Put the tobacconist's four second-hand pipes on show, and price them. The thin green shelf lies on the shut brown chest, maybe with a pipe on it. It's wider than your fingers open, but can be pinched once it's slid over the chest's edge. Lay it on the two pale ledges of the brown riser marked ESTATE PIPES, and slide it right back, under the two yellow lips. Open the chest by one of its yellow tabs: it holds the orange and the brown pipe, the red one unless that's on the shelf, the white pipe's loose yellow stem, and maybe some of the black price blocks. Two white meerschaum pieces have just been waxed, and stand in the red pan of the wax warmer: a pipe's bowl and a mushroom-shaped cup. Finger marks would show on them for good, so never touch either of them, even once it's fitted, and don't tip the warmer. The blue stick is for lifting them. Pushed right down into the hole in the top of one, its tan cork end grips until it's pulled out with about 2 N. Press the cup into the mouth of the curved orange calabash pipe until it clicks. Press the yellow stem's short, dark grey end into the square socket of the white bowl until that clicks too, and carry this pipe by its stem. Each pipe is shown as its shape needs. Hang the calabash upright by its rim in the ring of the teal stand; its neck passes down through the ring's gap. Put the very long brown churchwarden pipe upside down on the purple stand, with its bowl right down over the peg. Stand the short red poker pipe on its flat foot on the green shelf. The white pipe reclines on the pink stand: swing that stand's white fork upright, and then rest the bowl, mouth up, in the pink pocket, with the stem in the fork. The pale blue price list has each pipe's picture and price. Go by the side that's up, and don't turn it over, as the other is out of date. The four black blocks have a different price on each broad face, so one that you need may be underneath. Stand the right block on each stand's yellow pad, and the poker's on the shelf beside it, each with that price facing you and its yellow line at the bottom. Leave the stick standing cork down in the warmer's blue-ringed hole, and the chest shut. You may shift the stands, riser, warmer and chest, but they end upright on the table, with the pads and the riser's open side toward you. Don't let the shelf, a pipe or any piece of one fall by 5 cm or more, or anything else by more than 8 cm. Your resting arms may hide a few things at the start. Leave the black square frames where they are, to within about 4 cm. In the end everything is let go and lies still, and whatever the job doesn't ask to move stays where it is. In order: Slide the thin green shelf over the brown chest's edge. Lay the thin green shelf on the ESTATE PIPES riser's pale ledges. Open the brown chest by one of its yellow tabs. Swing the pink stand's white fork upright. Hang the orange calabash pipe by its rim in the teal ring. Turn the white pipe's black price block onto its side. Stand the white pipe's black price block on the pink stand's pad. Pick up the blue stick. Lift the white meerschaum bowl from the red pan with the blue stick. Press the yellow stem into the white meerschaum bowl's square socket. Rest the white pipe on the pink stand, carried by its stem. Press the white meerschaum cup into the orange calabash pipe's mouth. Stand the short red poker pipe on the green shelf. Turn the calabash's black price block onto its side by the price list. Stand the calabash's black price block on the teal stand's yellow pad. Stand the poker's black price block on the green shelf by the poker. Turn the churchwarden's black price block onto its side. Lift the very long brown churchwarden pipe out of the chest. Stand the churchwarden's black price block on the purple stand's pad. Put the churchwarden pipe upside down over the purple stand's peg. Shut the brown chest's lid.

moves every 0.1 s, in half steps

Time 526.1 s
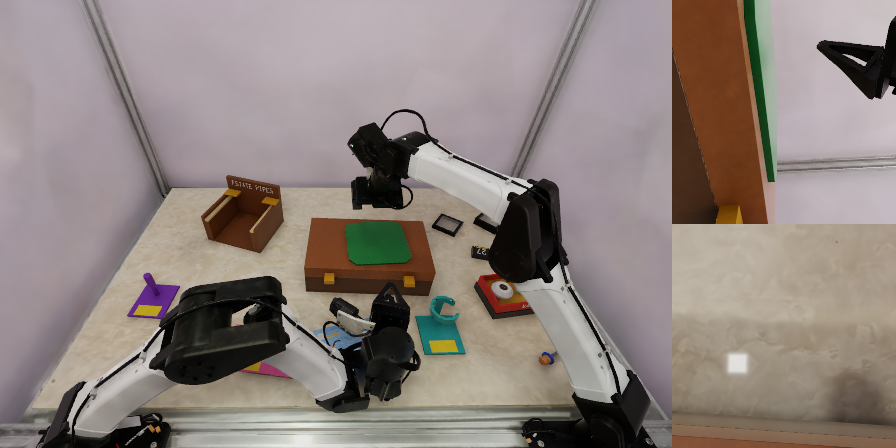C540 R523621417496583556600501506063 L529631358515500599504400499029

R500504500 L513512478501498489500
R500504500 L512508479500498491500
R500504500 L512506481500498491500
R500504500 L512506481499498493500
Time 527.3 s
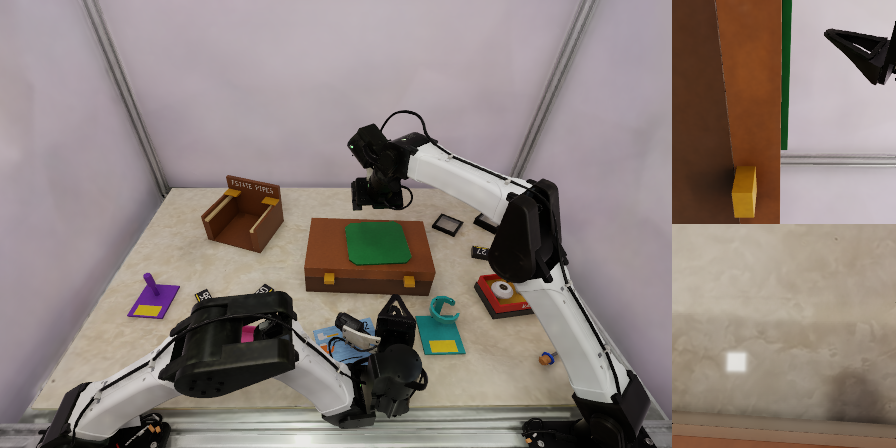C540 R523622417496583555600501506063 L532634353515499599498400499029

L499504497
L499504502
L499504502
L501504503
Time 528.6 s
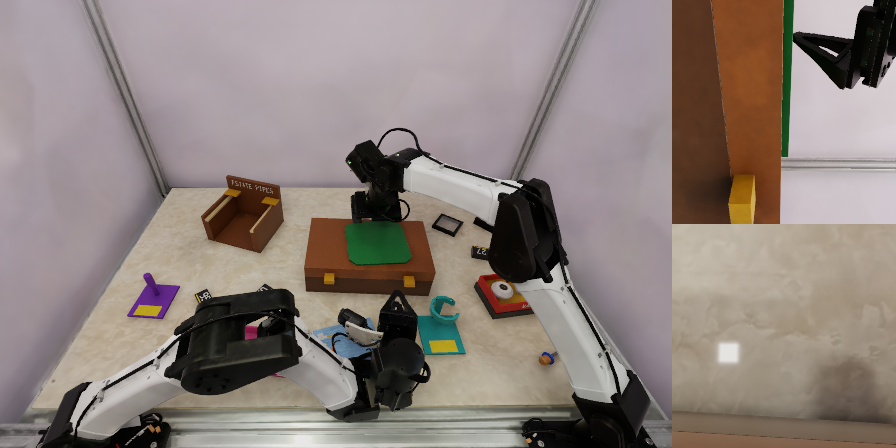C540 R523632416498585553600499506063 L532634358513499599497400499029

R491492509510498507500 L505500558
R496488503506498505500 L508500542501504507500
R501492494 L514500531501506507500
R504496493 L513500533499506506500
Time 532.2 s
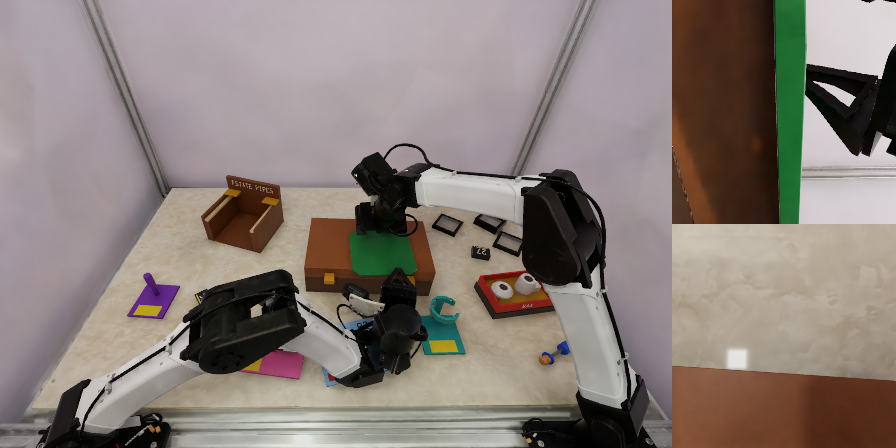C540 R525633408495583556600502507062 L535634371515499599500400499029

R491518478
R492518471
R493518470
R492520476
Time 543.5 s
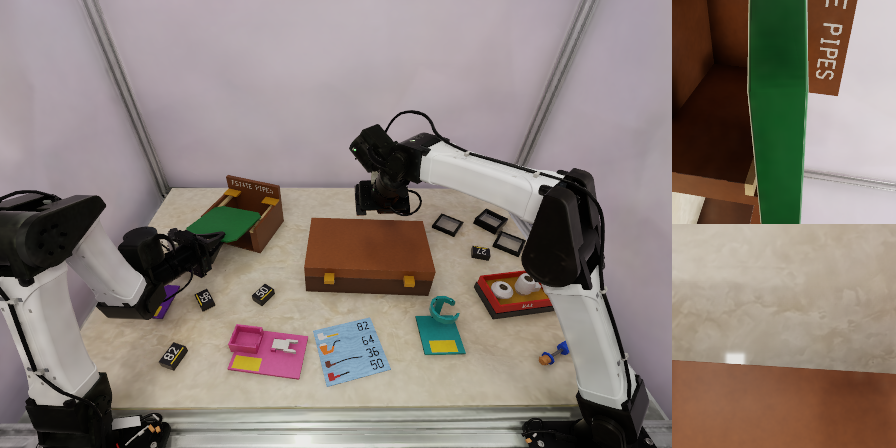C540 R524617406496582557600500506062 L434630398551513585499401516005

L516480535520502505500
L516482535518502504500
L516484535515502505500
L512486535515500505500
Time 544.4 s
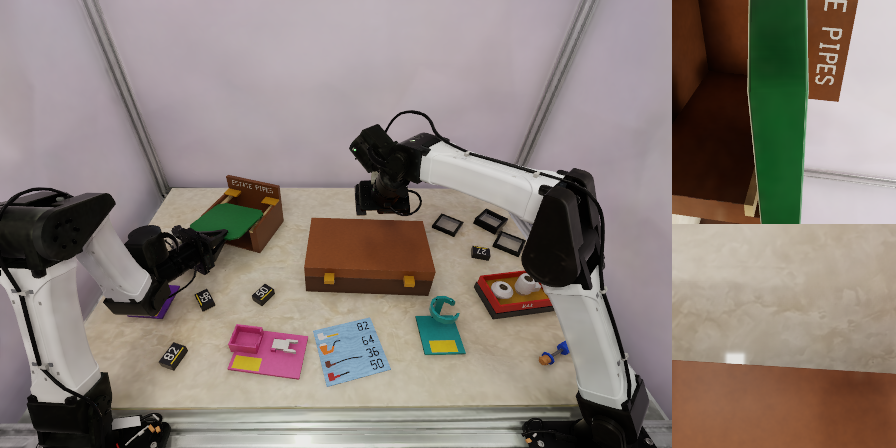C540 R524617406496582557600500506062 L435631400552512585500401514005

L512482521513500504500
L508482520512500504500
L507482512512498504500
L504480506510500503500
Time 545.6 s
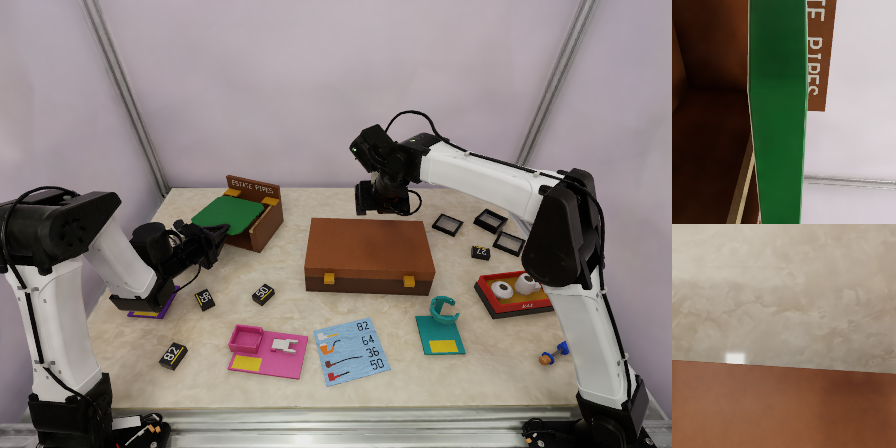C540 R524617406496582557600500506062 L435629404550508586502400508005

L504500497
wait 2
R503500470499504502494 L506498501
R507500441496506504494 L509498504
R509498428496510507500 L511498505
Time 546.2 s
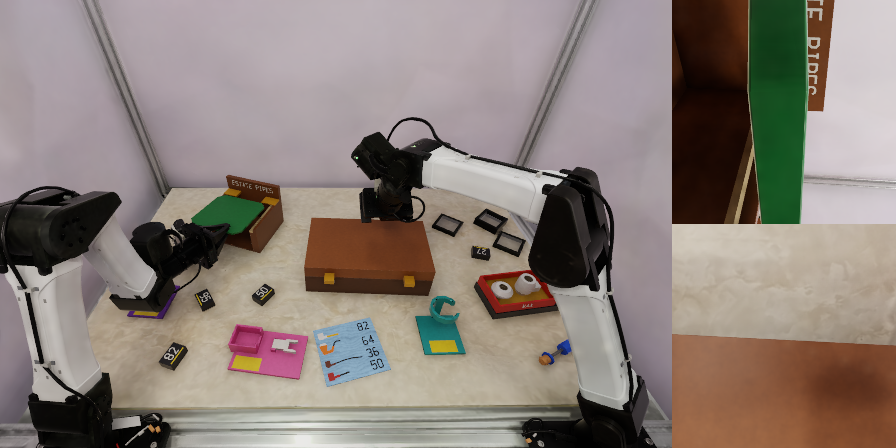C540 R527621401499585553600498505057 L436628404551507586502400507005

R500480422502508510500 L511500505
R498476423504508511500 L508504502
R504484428504508511500 L504506500
R512496430503510508495 L502506501
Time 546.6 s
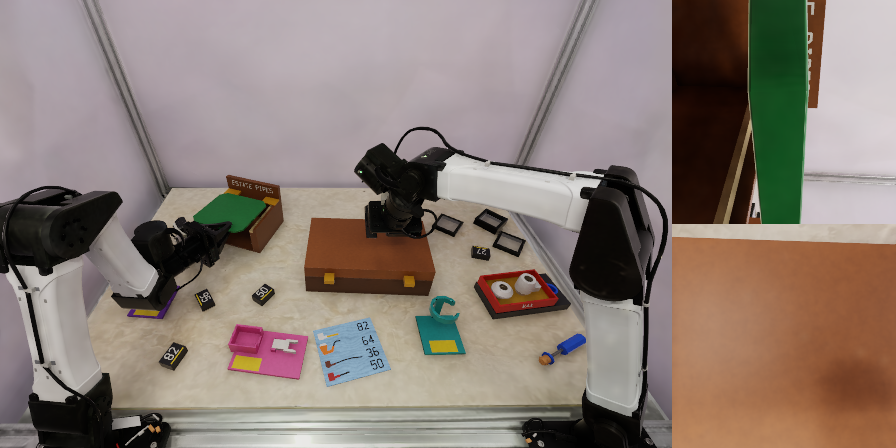C540 R529620388498586551600500503056 L437628404551507586502400506005

R519502429502510505495 L502506501
R519502434503508504500 L502508501
R522504433503508504500 L502506501
R525504436505508503500 L502506501
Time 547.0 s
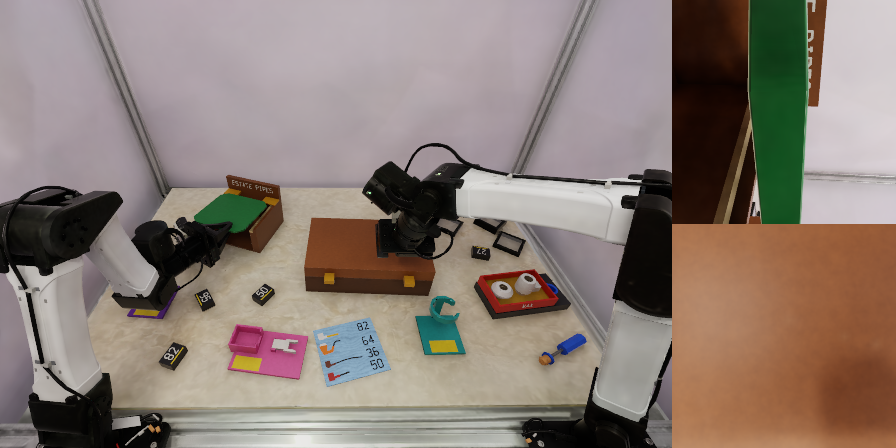C540 R533622375499588548600501501052 L437628404552507585502400507005

R527508442504508502500 L500506500
R516502463505508503500 L500504500
R512502475506506501495
R512504479506506501495
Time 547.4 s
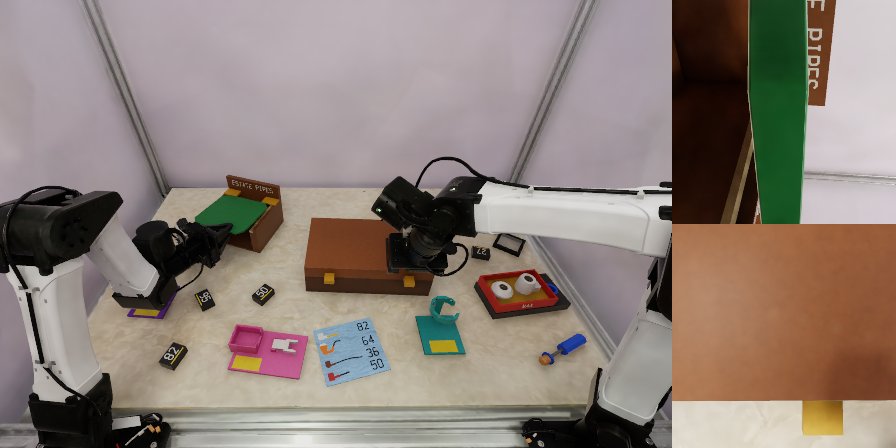C540 R537624367499589546600501500049 L437629404552508585502400508005

R516506477507506499500
R513502478506504501500
R509498487506504501500
R507498490506504501500
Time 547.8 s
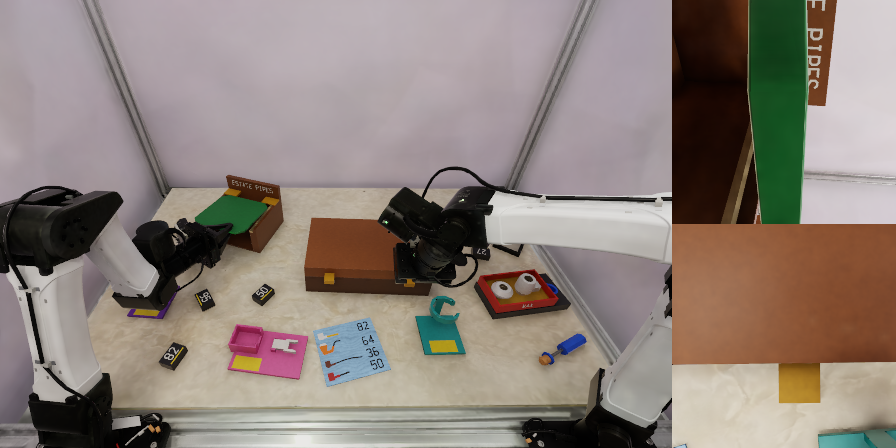C540 R540625363500589546600501499048 L437629404552508585502400508005

R506500492506504501500
R507504490505504498500
R507502490505502498500
R504500493507502499500
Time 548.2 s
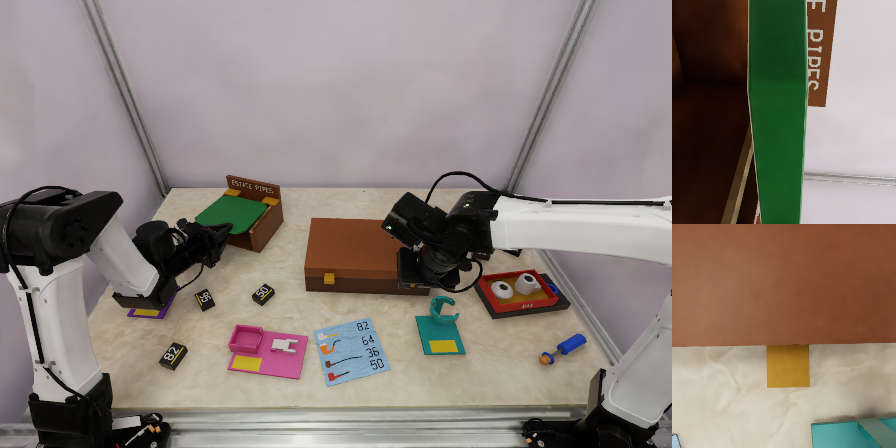C540 R541626361500589545600501498048 L437629404551508585502400508005

R502498496507502499500
R499496502507502499500
R496494507507502499500
R498496508507502499500
R498496508507502499500
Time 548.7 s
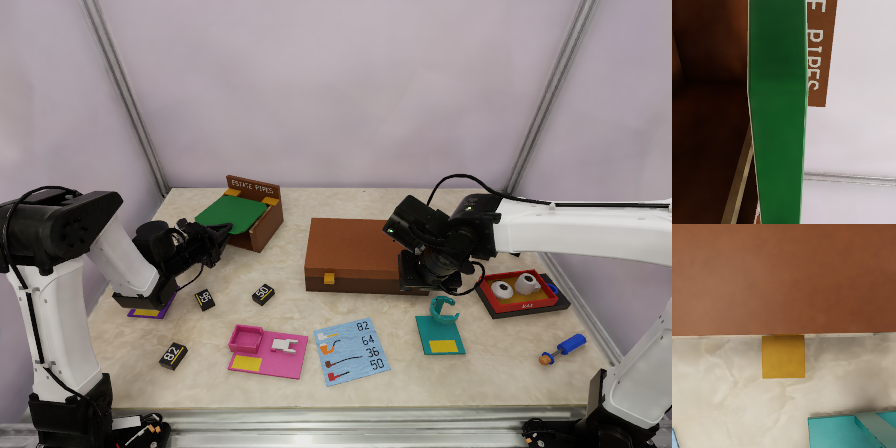C540 R541626360500589546600501498048 L437629404551508585502400509005

R498496508507502499500
R499496506505502498500
R498498504
hold
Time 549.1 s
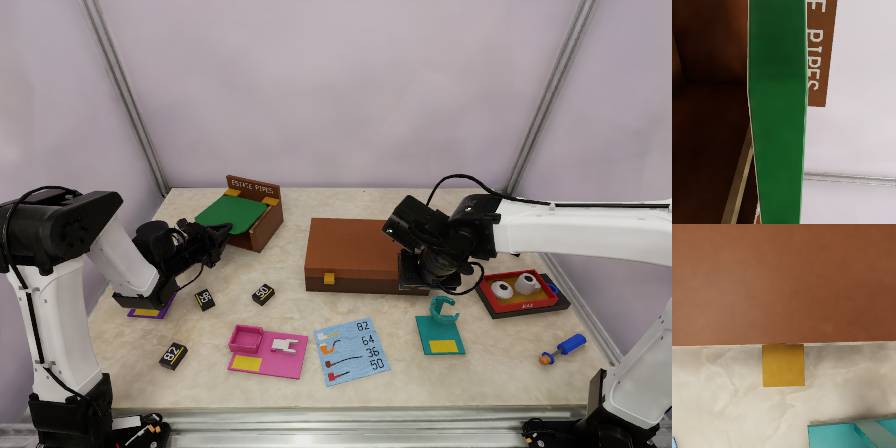C540 R541626361501588548600500498048 L437629404551508585502400509005

hold
hold
hold
R499524515 L495500502
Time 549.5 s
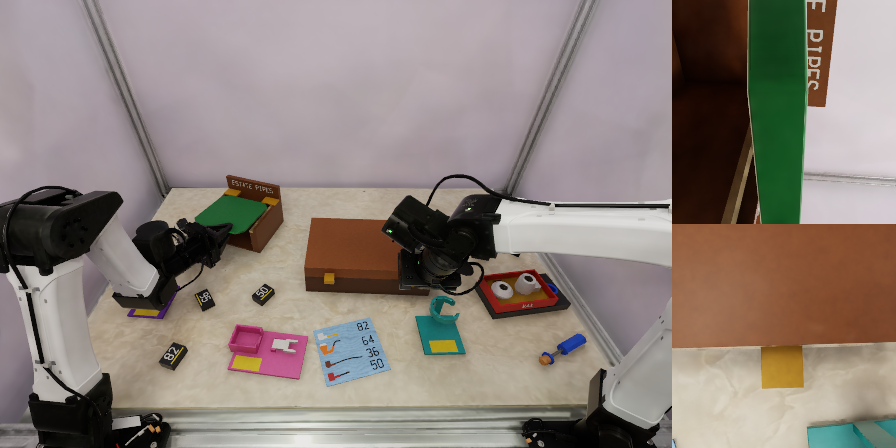C540 R542625361501588548600500497048 L437629404551508585502400509005

R501546530498502499500 L489498504
R503562539 L489500504
R506576541496500494500 L489502504503498499500
R507560530496498494500 L492504503
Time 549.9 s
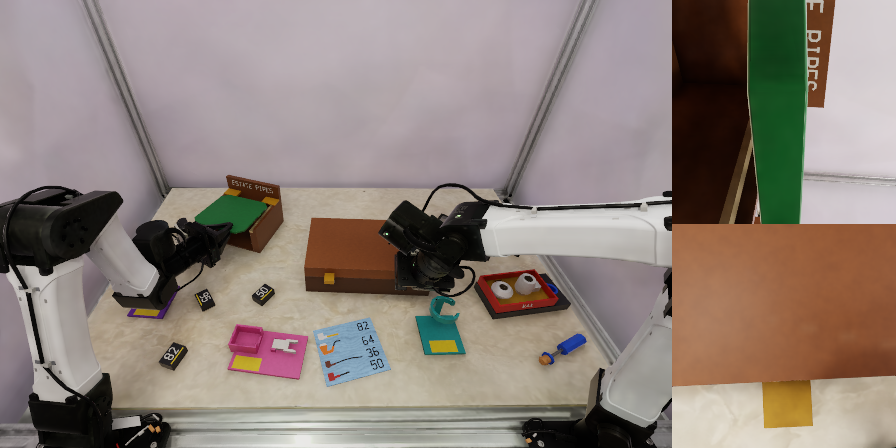C540 R541632365502587549600500495048 L437628404551508585502400508005

R502548523 L490508502
R499540520 L490516502
R503544521 L491526500
R508550520495498497500 L491534500496500500500
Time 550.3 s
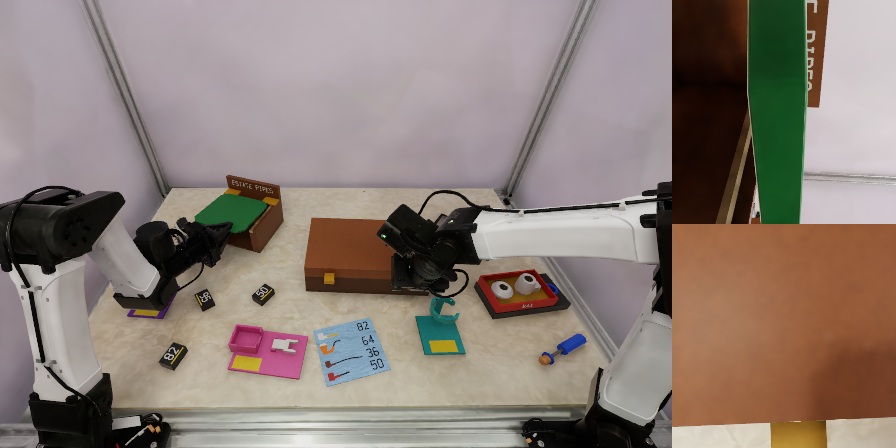C540 R540635367501586550600501496048 L437628404551506586502400506005

R508546515493498496500 L491530500
R507540512495496497500 L492526498496500500500
R504536511495496497500 L490528497494498499500
R505538509493496496500 L490534497491498500500
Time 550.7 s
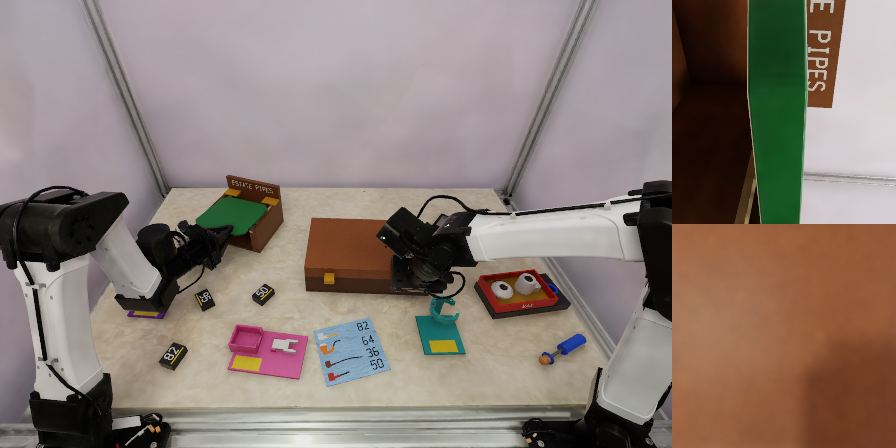C540 R541638370501586551600501495048 L437631404551508585502400508005

R507538508493496496500 L491534496491498500500
R506530505493496496500 L493530496491500500500
R504520500494494499500 L496528498493500501500
R503518499494494499500 L496528498493500501500
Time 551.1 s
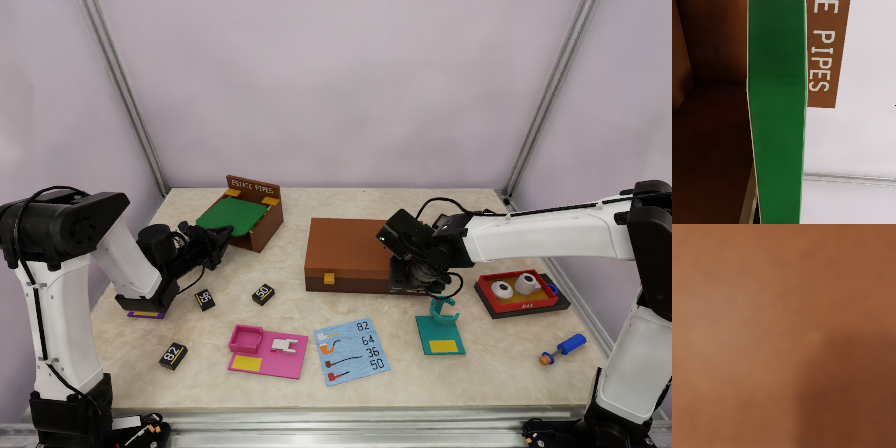C540 R541639371502586551600501495048 L437631404551508585502400508005

R504518497494496499500 L495528497493500501500
R504518497492496498500 L492528498494500499500
R506520496492496498500 L492528498493500501500
R506520496492496498500 L495526497493500501500
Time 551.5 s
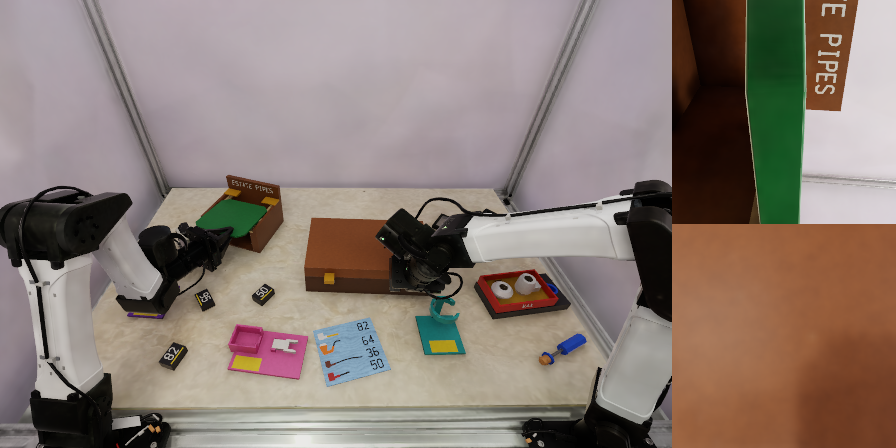C540 R540639371501586551600501496048 L437632405551508586502400509005

R506520496492496498500 L497518496494500499500
R506518496492496498500 L497514496494502499500
R504516497495498497500 L497514496494502499500
R501512498 L499514497494500499500
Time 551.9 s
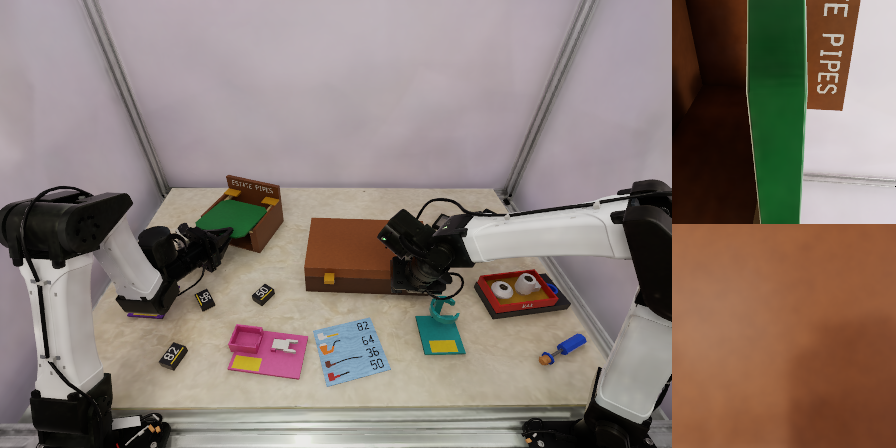C540 R541641371501587549600501497048 L437633404551508585502400509005

R499506497 L499514497494500499500
L499514497494500499500
L499512497494500499500
L501512498494500499500
L501512498
L499512497
L501512498
L501512498
L499510497
L501510498
L501510498
L501510498
L501508498
L501506498
L501506498
L501506498
L501506498
L501506498
L499506497
L499506497
L501506498
L501506498
L501506498
L502510505
L502514514496498500500
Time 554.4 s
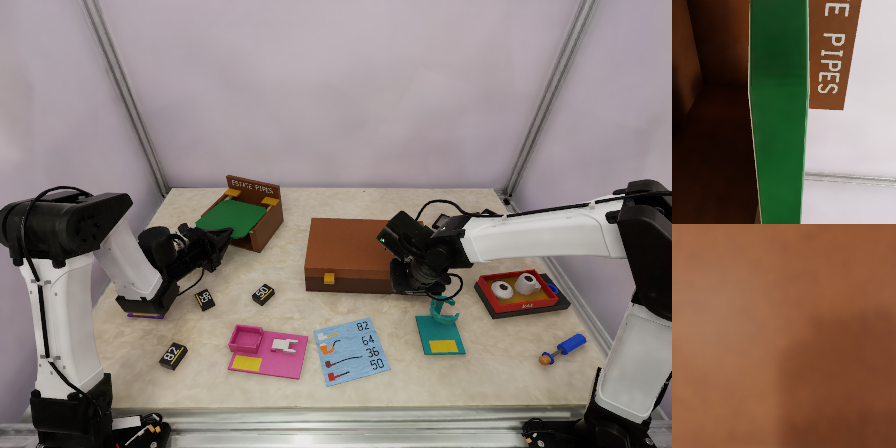C540 R541642371502588548600500497048 L436633405552508585502400509005

L505516521
L507518526495498502500
L506516528
L507516526
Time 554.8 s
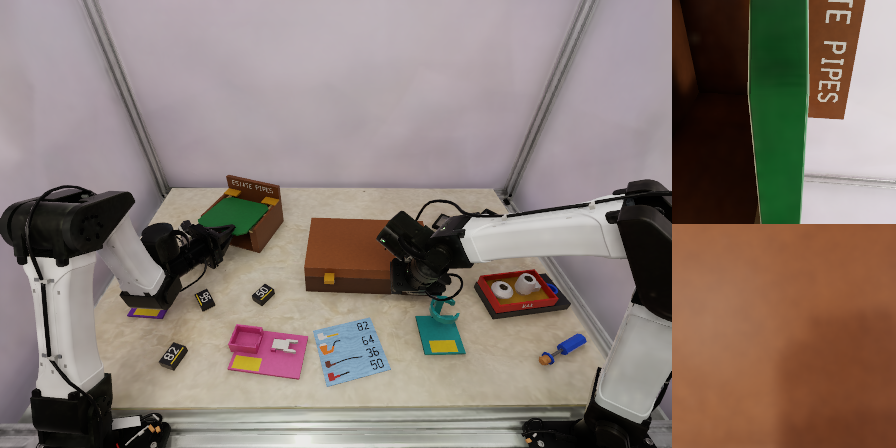C540 R541642371502588548600500497048 L437633407552508585501400509005

L505516521
L505516518
L505516518
L506516519
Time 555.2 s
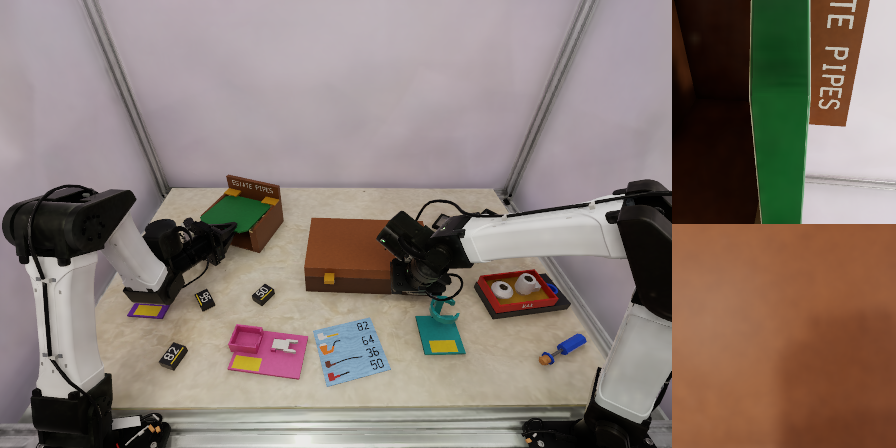C540 R541642371502588548600500497048 L438633410552509585502400509005

L507516521
L507516521
L507514521
L505514516
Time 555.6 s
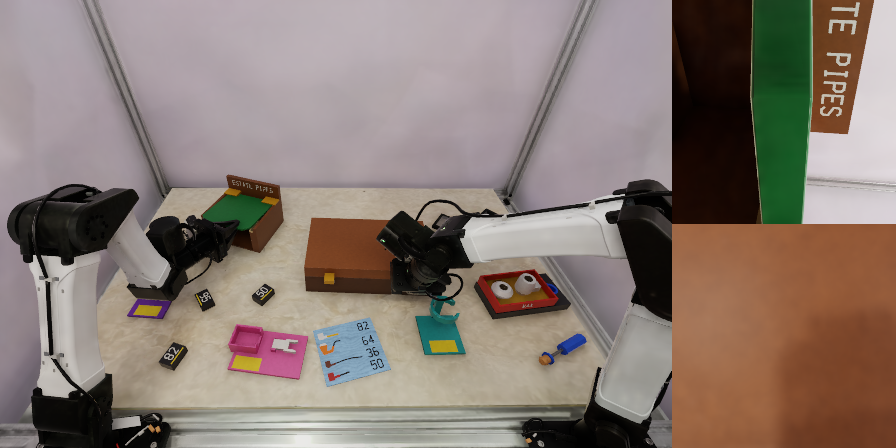C540 R541642371502588548600500497048 L439633412552509585502400509005

L502514510
L501514507
L501514507
L501514507
L501514507
L500514504
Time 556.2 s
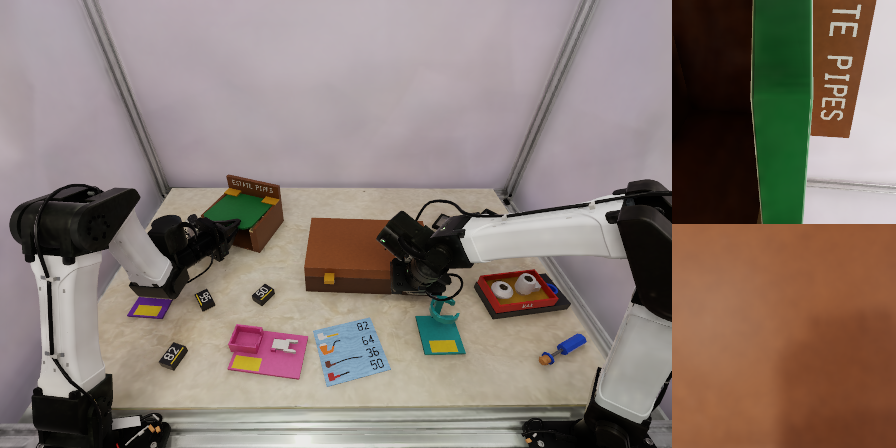C540 R541642371502588548600500497048 L439633413552509585502400509005

L499514502
L497512501
L496512498
L496512498
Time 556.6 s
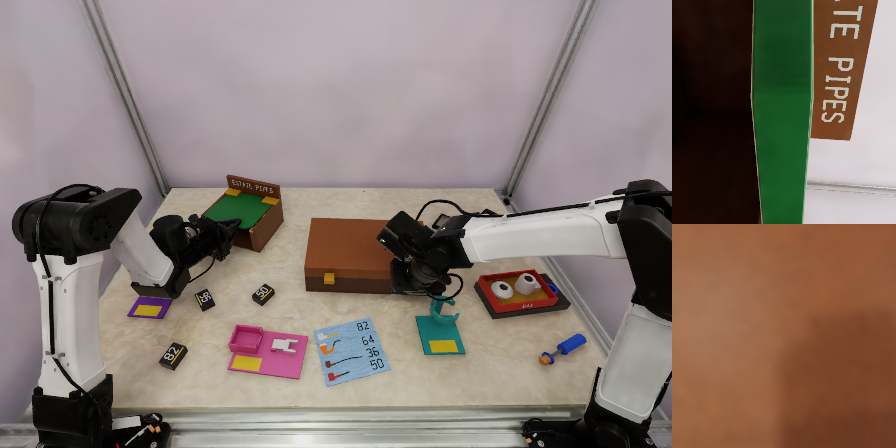C540 R541642371502588548600500497048 L439633414552509585502400509005

L496512498
L496510498
L496510498
L496510498
L496510498
L496510498
L496510498
L496510498
L498510499
L498510499
L498510499
L498510499500500500514
L498510499503500499505
L499498502509500500521
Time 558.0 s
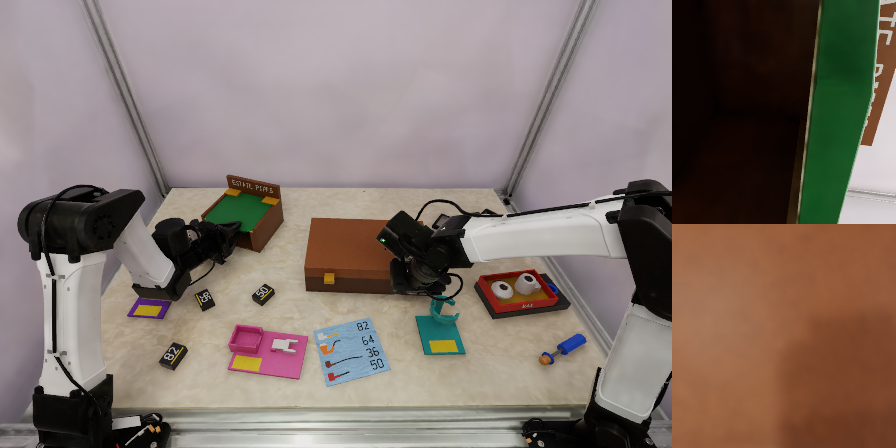C540 R541642371502588548600500497048 L439637414551512585500401513017

L501482503516502503514
L501482503515502505524
L503472504520502505512
L503468504520502505507
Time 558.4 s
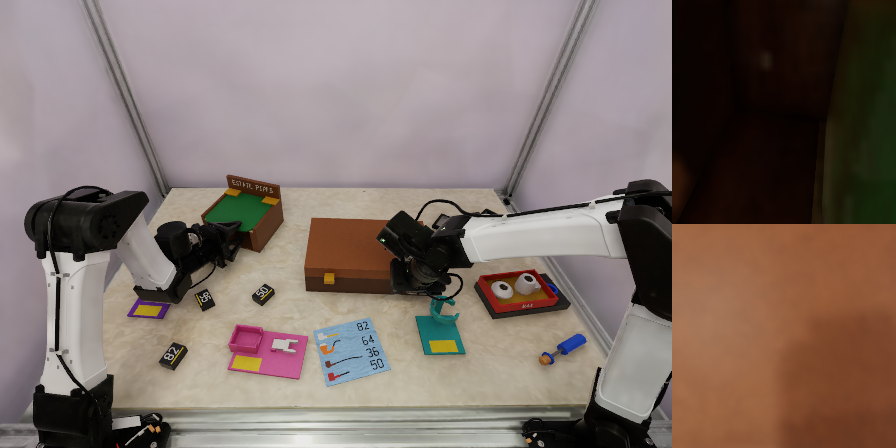C540 R541642371502588548600500497048 L439640413551514585500401516041

L502460505522502504500
L499460506521502506500
L502460505522502504500
L503462504520502505500
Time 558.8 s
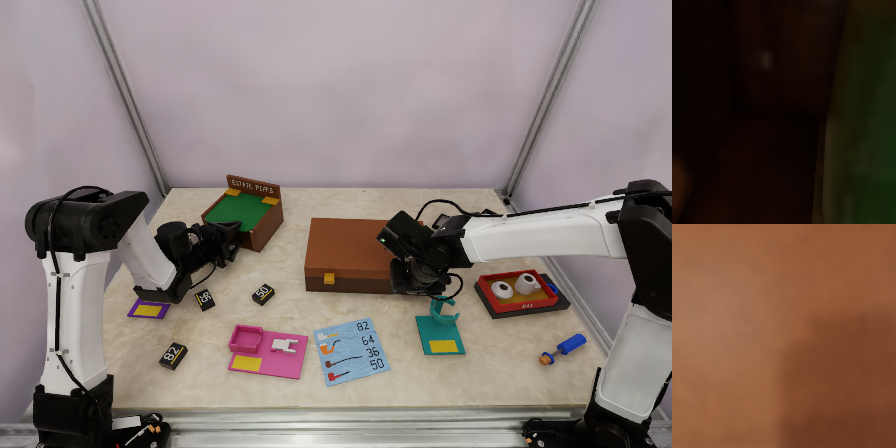C540 R541642371502588548600500497048 L439640413551514585500401516042

L504464504518502504500
L502464505517502502500
L502464505517502502500
L503466504515502501500
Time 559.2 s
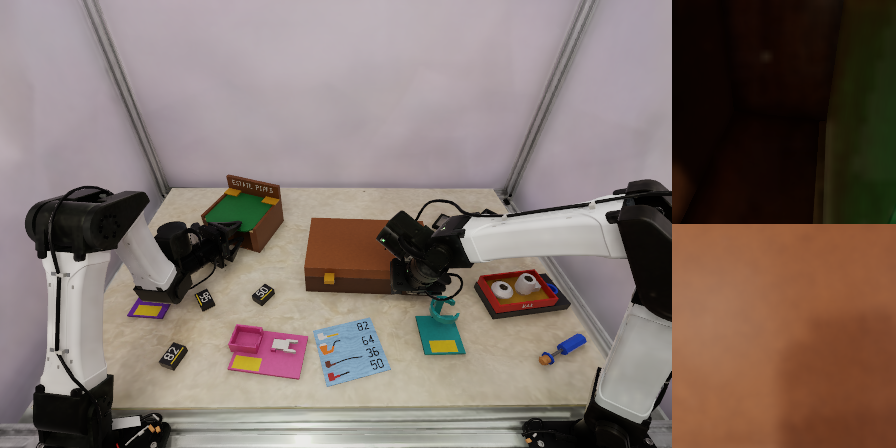C540 R541642371502588548600500497048 L439640413551513585502401514042

L503466504514502498500
L503466504514502498500
L503466504513502497500
L504470502513502497500
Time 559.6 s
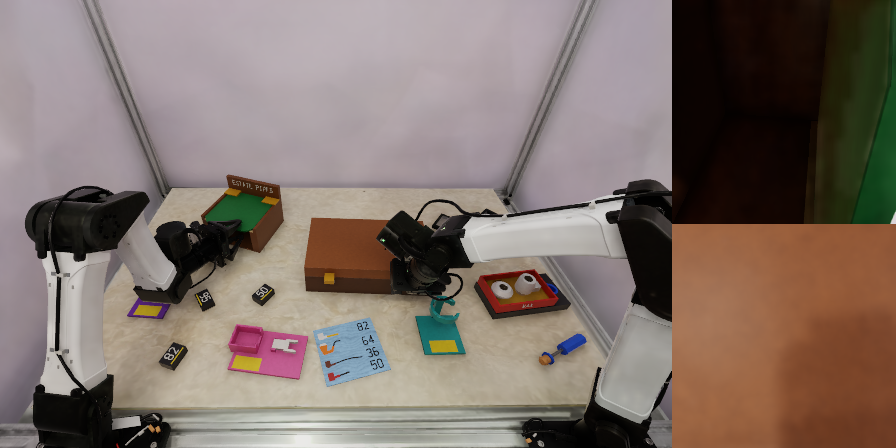C540 R541642371502588548600500497048 L439638413551511585503401512042

L504476502510502498500
L504482502505502498500
L502488501
L502494501
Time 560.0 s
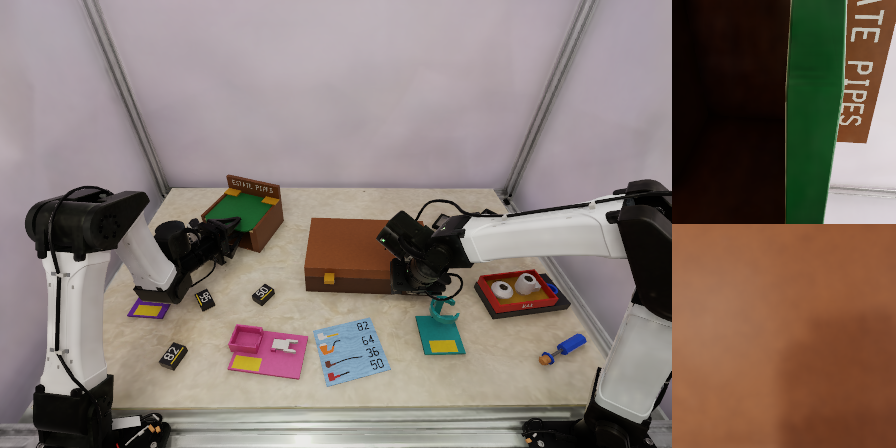C540 R541642371502588548600500497048 L439636414551508586502400508042

L502494501
L502494501
L502494501
L502494501
L502494501
L502494501
L500496500
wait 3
